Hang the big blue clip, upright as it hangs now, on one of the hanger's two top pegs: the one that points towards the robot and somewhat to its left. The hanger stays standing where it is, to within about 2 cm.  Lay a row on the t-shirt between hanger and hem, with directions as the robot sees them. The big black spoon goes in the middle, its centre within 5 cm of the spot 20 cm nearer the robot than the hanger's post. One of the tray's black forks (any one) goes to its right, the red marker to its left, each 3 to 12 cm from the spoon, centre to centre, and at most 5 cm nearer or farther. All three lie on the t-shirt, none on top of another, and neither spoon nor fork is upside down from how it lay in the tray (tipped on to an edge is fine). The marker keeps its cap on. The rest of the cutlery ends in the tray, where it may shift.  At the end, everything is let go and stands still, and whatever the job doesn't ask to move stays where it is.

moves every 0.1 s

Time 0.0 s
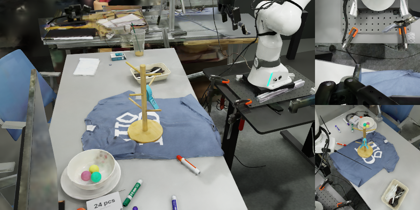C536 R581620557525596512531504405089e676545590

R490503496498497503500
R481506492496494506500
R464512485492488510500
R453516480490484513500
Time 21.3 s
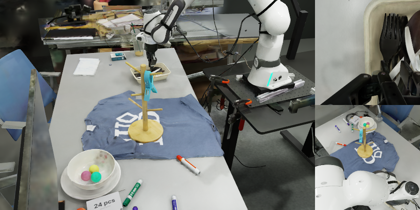C536 R491715642498600509534509407024e572573601

R497516506504501502500
R496515504504500502500
R496514503503500502500
R496514502503500502500
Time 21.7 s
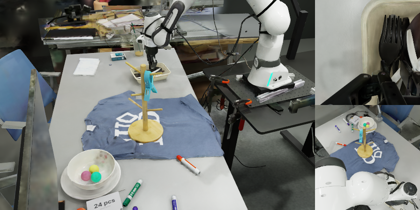C536 R491719642498600509534510407024e571575601

R496514501503500502500
R496511501503500502500
R496508501503501502500
R496506501503501502500
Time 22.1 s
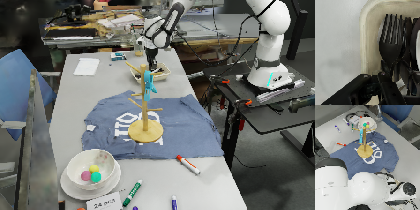C536 R491721642497599510534510407024e570576601

R497505501503501502500
R497505501503500502500
R497505501503500502500
R498505501
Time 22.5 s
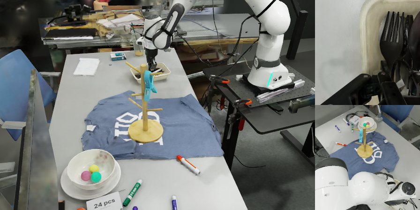C536 R490721642496599511534512407024e569577601

R500503501
R500500502
R500498502
R501497502
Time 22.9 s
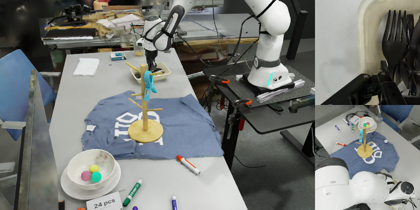C536 R490722642496599512534513407024e569578601

R501498502
R501498501
R501498500
R501498499
R501498499
R501496499
R501493499
R501493499
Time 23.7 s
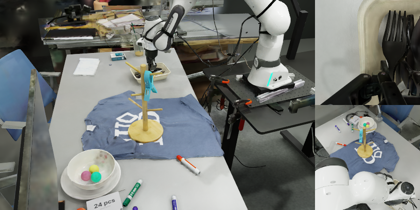C536 R490722643495599513534513407024e569577601

R501494499
R502495499
R503496498
R503497498
R503497498
R503497498
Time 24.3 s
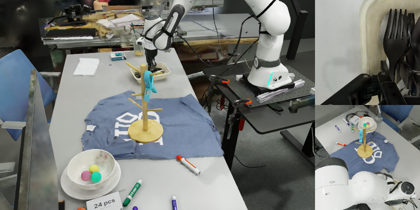C536 R490721643495599513534514407024e569577601

R503498498
R503498498
R502499499
hold
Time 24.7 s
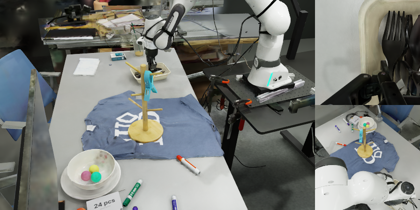C536 R490720642495599513534514407024e570576600

hold
hold
hold
hold
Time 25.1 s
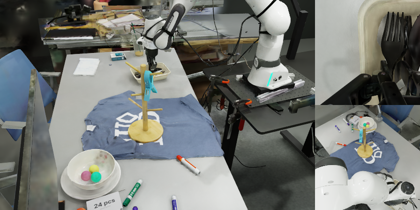C536 R491721642496599512534513407024e570576601

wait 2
R499501500497501498500
R499501500494501497500
R497501501492501497500
R496502502491502498500
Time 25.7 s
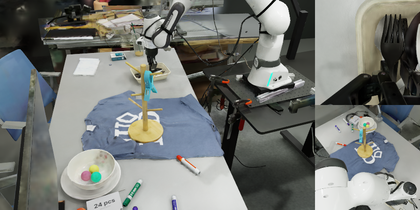C536 R492720642500600509534508406024e570576602

R495503503492502500500
R494504502494501501500
R494505500496500501500
R494506498497500501500
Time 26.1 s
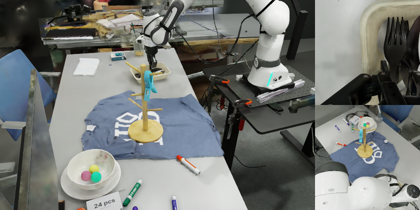C536 R492720643501600505533505406024e571576605

R493506498497500501477
R493506499498501501477
R494506501498501501480
R496506502499500501490
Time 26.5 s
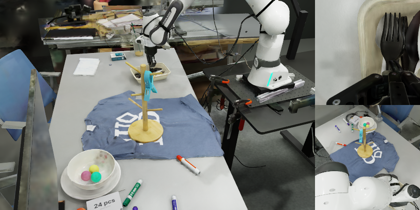C536 R491720642500600504533503406001e571577605

R498505502
R500504501
R501499500
R501495500
R501487500
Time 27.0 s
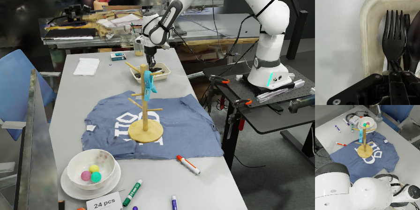C536 R490720642500600503533503406000e571577605

R501480500
R502468499
R503457498
R507451489
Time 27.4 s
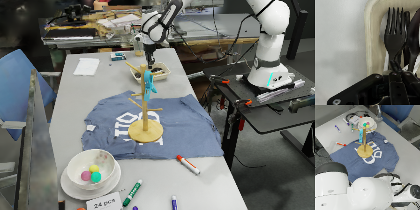C536 R489715643499600503533503406000e572575605

R512449481499500499500
R520454469
R525459459498500499500
R526467459
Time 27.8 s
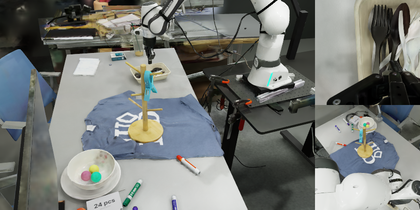C536 R490705636500600501534501406000e576567602

R526472463499502499500
R522478476
R518483486
R515487492
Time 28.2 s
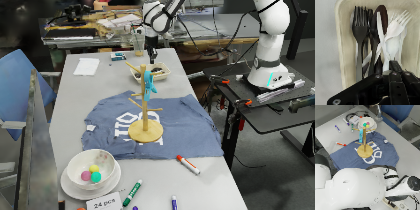C536 R493701630500600499535499406000e580562599

R512490495
R511490495
R509491496
R506493497
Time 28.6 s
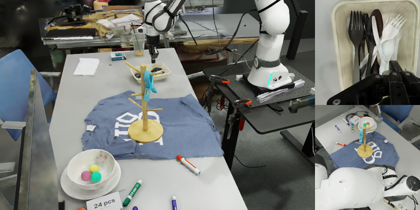C536 R495699629501600499533499405000e581560599

R504496499
R502499501
R500501502
R498502502
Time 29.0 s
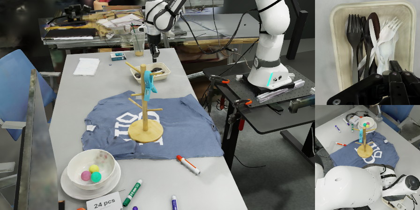C536 R496698628501600500532500405000e582559598

R497502502
R497502502
R497502502
R497502502
R497502502
R497502502
R497502501
R498502501
R498502501
R498502501
R498502501
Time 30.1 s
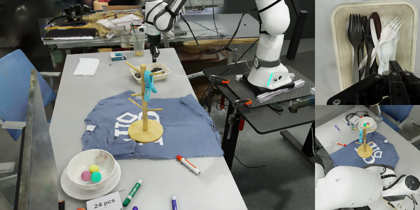C536 R496698629500600500532500405000e582559598

R498501501
hold
hold
hold
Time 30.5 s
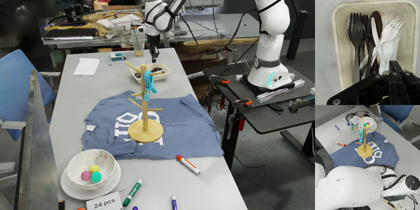C536 R495699629500600500532500405000e582560598

hold
hold
R498507508500500500521
R495515517501500500521
R490526530502499501518
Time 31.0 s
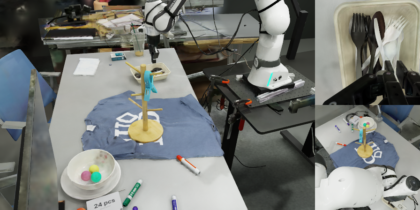C536 R495700631500600501532501405017e580561599

R485534539503499501509
R485537537503498501500
R486536532502498501500
R489532520
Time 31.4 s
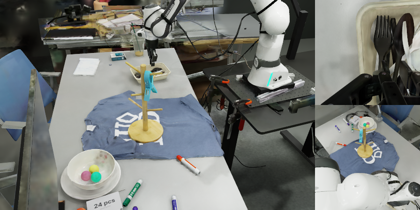C536 R492710641500600504532504405022e575569602

R491529512
R494523506
R495519503
R496516502
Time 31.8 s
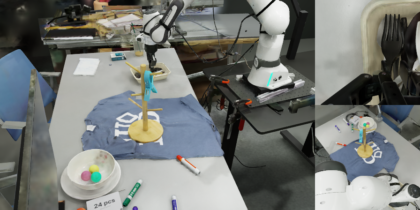C536 R491718643500600505532505405022e572575604

R497513502
R498511501
R498510500
R498507500
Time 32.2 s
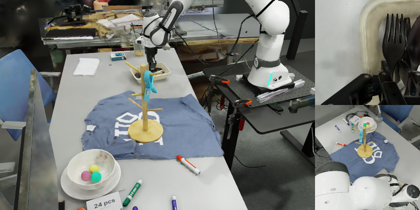C536 R491721643500600505532505405022e570577605

R498504500
R498501500
R498500500
hold
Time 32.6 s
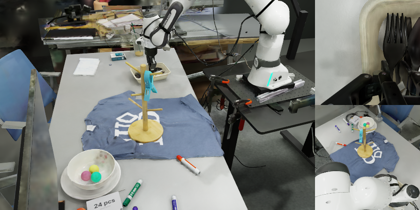C536 R491722643500600505533505406022e570578605

hold
hold
hold
hold
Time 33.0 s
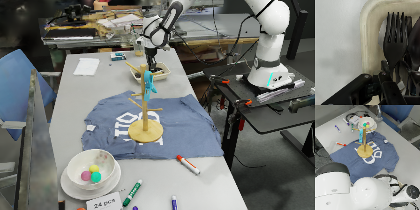C536 R491722643499600505534505406022e570578605

hold
hold
hold
R500500499500500500479
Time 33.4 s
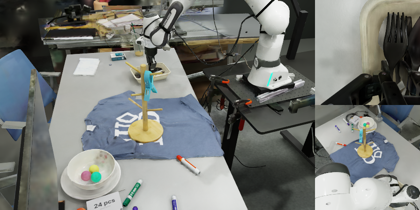C536 R491722643499600504534504406020e570578605

R500500499500500500479
R500500499500500500482
R500500499500500500488
R500500499500500500488
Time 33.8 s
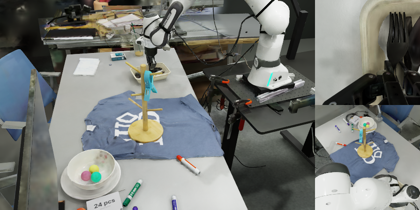C536 R490722643499600504534504406013e570578605

R500500499500500500488
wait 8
R500495500
R500491500
R501484500
R501476500
R502465499
R505457498
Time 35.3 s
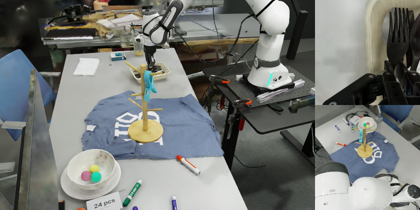C536 R488717643497600505534506406013e571576605

R512454489
R518453480498500497490
R524458468496500496490
R528463460495501496490
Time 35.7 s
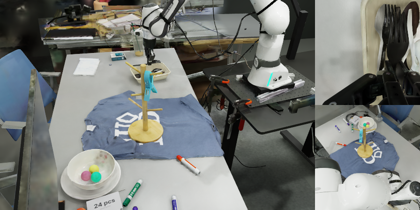C536 R488707639497600504534504406013e575568602

R529470462495501496490
R528475467496501496490
R524481479498502496490
R519486488499502497490
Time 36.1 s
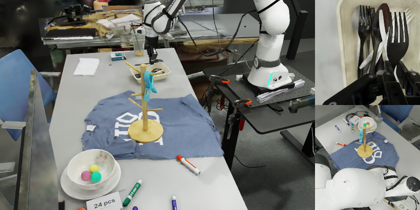C536 R492701630498600500535501407013e579562599

R516490494499503497490
R514492496499503497490
R512493497499503497490
R512493497499502497490
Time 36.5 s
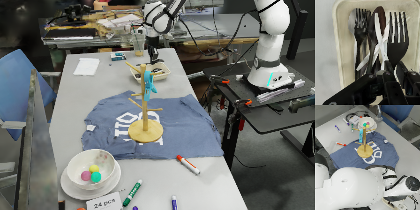C536 R494701629499600500535500406013e580561599

R509493498
R507494499
R504496500
R502499501
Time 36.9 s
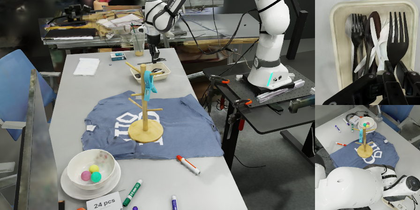C536 R496699629501600499533499406013e582560598

R501501502
R500502502
R499502502
R498502501
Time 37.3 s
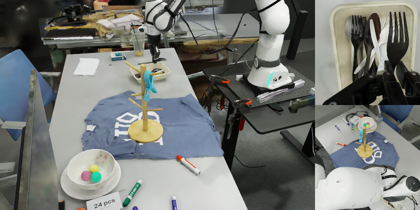C536 R496699629501600499533499406013e582559598

R498502501
R498502501
R498501501
R498502501
R498502501
R498501501
R498501501
R498501501
R498501501
R498501501
R498501500
R502502489
R506503477
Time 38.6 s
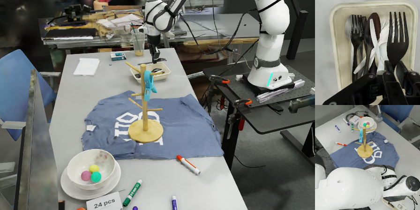C536 R496699628501600499534498406013e582560598

R513504458498501500490
R520505442498501500490
R528504428497501500490
R533501419496501500490
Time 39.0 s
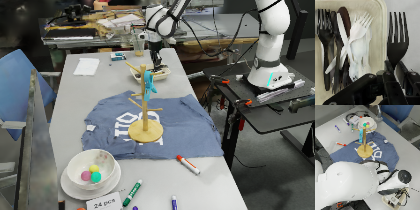C536 R500703612503600496535495406013e582559595

R537498415496502500490
R538497414496503500490
R539497416496503500490
R539497417496503500490
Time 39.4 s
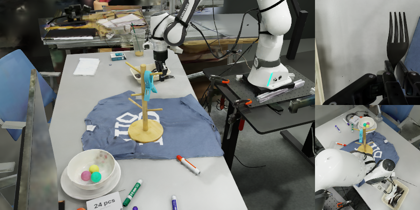C536 R508705585505599491535490407013e584555587

R539498419496503500490
R539499420496503500490
R539500421496503500490
R538500422496503500490
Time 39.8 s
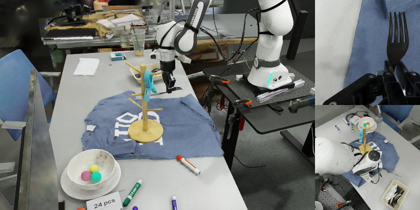C536 R517707558507599486535484408013e586553580

R536500425496503500490
R535500427496503500490
R530507441497503500490
R525514454498503500490
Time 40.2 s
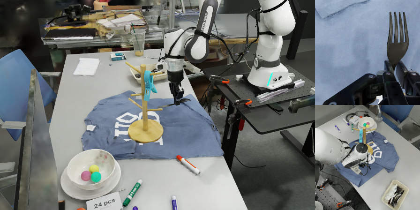C536 R526708535508598481535480409013e586554574

R517527475499503500490
R510538489500503500490
R506540499500504500490
R502538502500504500490
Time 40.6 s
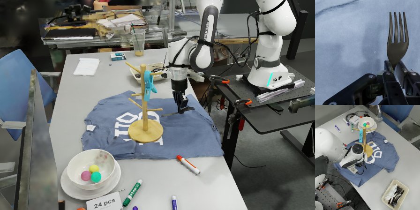C536 R530717530508598480534479409013e581558571

R499531503
R498525503
R498516504
R498509504
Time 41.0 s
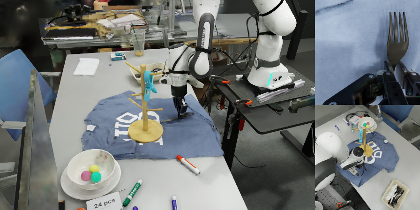C536 R530724529509597479532478408013e576564571

R499504505
R499502505
R500502505
R501502506
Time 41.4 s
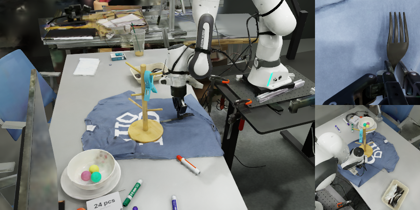C536 R529724529508598479532478408013e575564571

R501502505
R502501503
R503500501
R503500501
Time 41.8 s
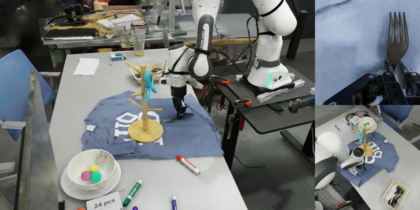C536 R529725530507598480532479408013e575564570

R502499501
R501499502
R500498501
R500498501
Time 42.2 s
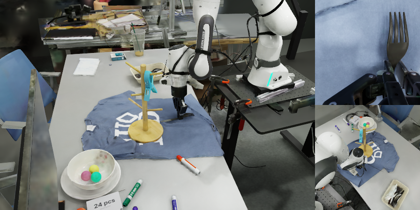C536 R529725530507598480532479408013e575564570

hold
hold
hold
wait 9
R500500500500500500516
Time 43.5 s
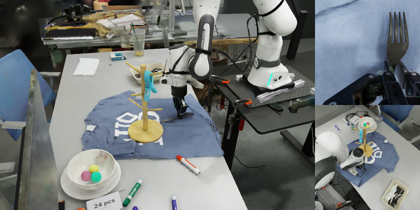C536 R529724531507598480532479408013e576564570

R500500499500500500516
R501500499500500500515
R501500499500500500506
hold
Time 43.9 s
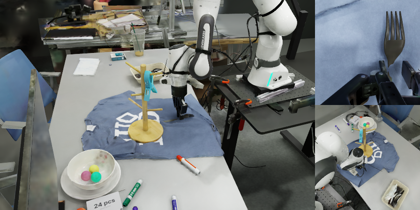C536 R530724531507598480532479408028e576563570

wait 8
R500489500
R501478501
R501462506
R502450511501501499500
R496448530503502499507
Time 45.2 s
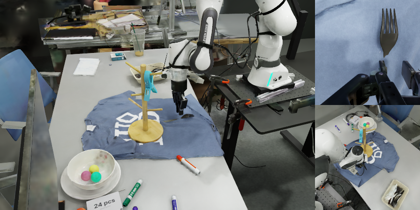C536 R528715532505598481533480408029e582558571

R490452547506503500507
R483459565508505500511
R479467575509505500506
R477472579510505500511
